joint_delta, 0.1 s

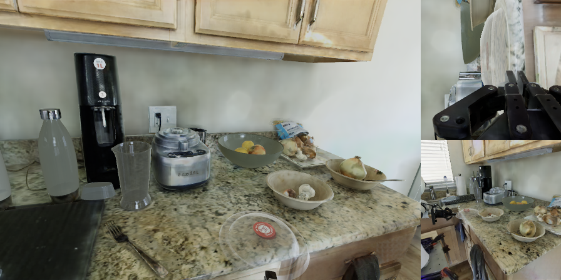R joints 91 56 -11 -103 -61 94 67, 318 417 6, 86 -50 -10, -9 5 -99, 8. Camera 93 668 394, 87 -39 -31, -39 -92 6

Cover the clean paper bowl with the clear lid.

R503499499496498502500492
